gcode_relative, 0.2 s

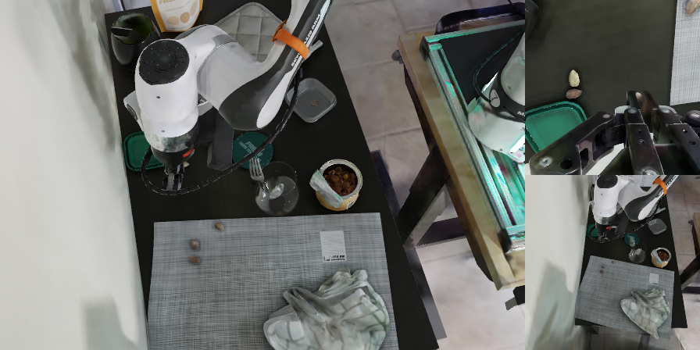R 674 16 76, 10 2 -99, 25 97 5, 11. Camera 607 496 1039, -9 -42 -90, -98 20 0

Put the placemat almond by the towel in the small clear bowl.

G91 G1 X-35.3 Y-33.1 Z6.6 A0.2 B1.1 C0.5 S0.0
